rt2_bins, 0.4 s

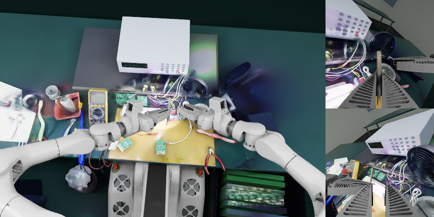R 556 -101 198, 50 71 -50, 58 -70 -42, 30. L 548 -33 167, 52 -72 -46, -52 -70 50, 10. Camera 58 -17 1316, 40 0 -92, 5 -100 2

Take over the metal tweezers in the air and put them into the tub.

0 134 150 127 133 137 116 188 128 128 128 128 128 128 255
